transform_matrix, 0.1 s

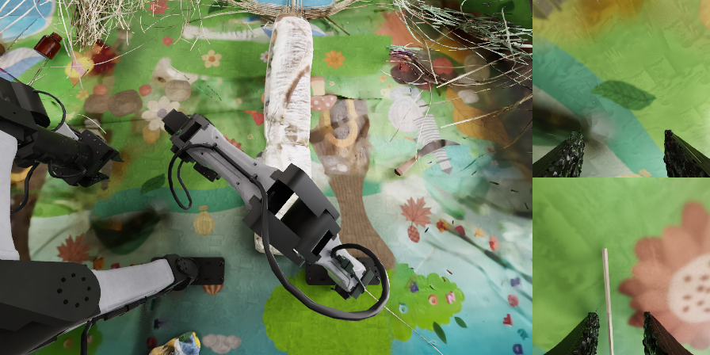R 290 130 15, 0 -1 -100, 80 -60 0, 30. L 261 371 138, 0 0 -100, 80 -61 0, 52. Camera 145 1 635, 18 -1 -98, 0 -100 1
right matrix: 0.597 0.802 -0.004 0.290 0.802 -0.597 -0.009 0.130 -0.010 0.003 -1.000 0.015; gripper: 0.030
left matrix: 0.606 0.796 -0.002 0.261 0.796 -0.606 0.000 0.371 -0.001 -0.002 -1.000 0.138; gripper: 0.052

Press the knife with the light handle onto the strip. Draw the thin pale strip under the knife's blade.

right matrix: 0.663 0.749 -0.005 0.290 0.749 -0.663 -0.010 0.129 -0.011 0.003 -1.000 0.044
left matrix: 0.607 0.795 -0.002 0.261 0.795 -0.607 -0.001 0.371 -0.003 -0.001 -1.000 0.138; gripper: 0.051
